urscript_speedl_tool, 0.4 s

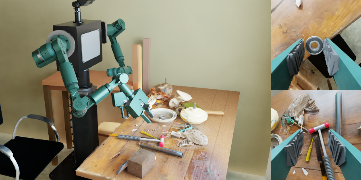R 81 726 1517, 60 80 3, -39 33 -86, 40. L -65 843 1810, 12 97 -21, -87 0 -50, 32. Camera 890, 0 34 94, 100 0 0

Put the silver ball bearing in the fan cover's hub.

speedl(in_tool([0.000, 0.000, 0.000, 0.00, 0.00, 0.00]), a=5) # right
rq_move(127) # right
speedl(in_tool([0.125, -0.071, -0.085, 0.01, 0.01, 0.00]), a=5) # left
rq_move(185) # left
